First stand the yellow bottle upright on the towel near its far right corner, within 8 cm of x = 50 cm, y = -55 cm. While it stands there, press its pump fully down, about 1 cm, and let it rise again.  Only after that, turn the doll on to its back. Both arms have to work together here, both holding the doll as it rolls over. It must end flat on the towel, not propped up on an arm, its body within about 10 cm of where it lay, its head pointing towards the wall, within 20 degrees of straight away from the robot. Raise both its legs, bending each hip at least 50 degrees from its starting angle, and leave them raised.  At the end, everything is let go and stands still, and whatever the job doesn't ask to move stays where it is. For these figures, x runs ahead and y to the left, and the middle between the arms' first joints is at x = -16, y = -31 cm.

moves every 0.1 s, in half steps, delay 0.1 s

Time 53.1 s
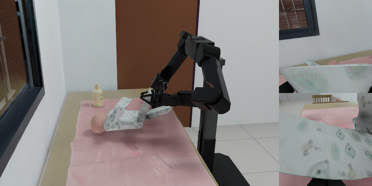C520 R531682656497530405400502503000e532659779 L501641633401485507505510599069e589620576

R479456504493498505500 L524548501498500504490
R477456503493498505500 L524548501498500504490
R482458502493500505500 L516540500
R482458500493500505500 L514538500498500498490
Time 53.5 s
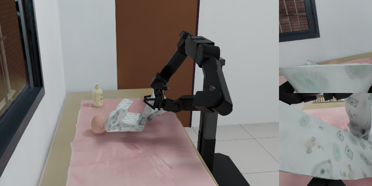C520 R529681657497530405400502503000e531659780 L505646633403478507504510599069e592624577

R482458500493498505500 L516536500498500502490
R480458500491498505500 L516540500498498500490
R480458498491498505500 L510530501
R480462498494498503500 L508528501498500498490
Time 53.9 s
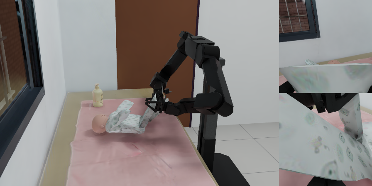C520 R528681657497530405400501503000e531658780 L507649633404474506504510599069e593627578

R478464498493500505500 L510528499
R472464497493500505500 L512532499498500498490
R472466499495500506500 L512532499498500500490e515518508
R470468499495500506500 L512534499e515518508
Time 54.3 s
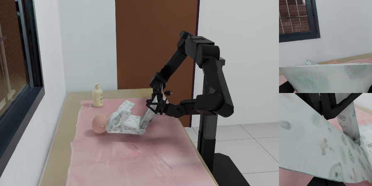C520 R528680657498529404400502502000e530658780 L509651633404472506503511599069e594628578

R474466499493500505500 L508528499
R478466498493500505500 L504520500
R480466498495500506500 L504518500
R480466498495500506500 L504518500
